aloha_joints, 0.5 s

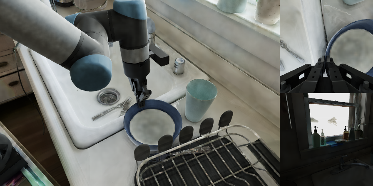R joints -221 -78 127 -141 -101 -15, 406 -234 66, -8 -18 -98, -43 -88 20, 3. Camera 78 -499 557, 53 43 -73, 63 -77 0
[-3.849, -1.368, 2.208, -2.466, -1.768, -0.254, 0.04]

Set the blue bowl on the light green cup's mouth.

[-3.809, -1.459, 2.132, -2.286, -1.770, -0.215, 0.00]
